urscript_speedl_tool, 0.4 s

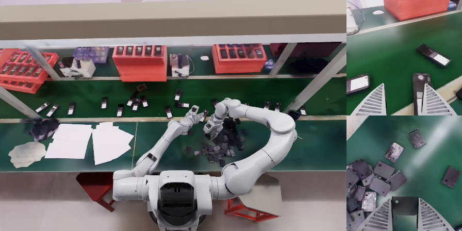R 221 1192 519, -13 99 -11, -63 0 77, 46. L 158 1202 726, 35 64 69, 89 1 -46, 71. Camera 1269, -2 86 50, 100 3 0

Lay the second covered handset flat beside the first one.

speedl(in_tool([-0.026, -0.028, -0.015, -0.06, 0.00, 0.33]), a=5) # right
rq_move(181) # right
speedl(in_tool([-0.032, 0.080, -0.011, -0.05, -0.01, 0.04]), a=5) # left
rq_move(103) # left
